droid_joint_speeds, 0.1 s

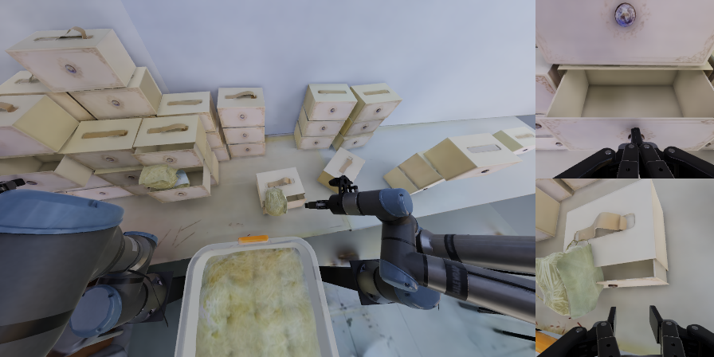R joints -27 -66 -150 -20 89 57, 299 -207 168, 28 48 -83, 15 -88 -46, 42. L joints -5 -66 -126 -65 44 72, 356 794 325, 73 9 -68, 12 -99 0, 0. Camera 89 17 785, 49 -6 -87, -5 -100 4

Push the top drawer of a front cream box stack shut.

[0.00, 0.00, 0.00, 0.00, 0.00, 0.00, 0.52, -0.18, -0.13, 0.04, 0.26, 0.05, -0.24, 1.00]
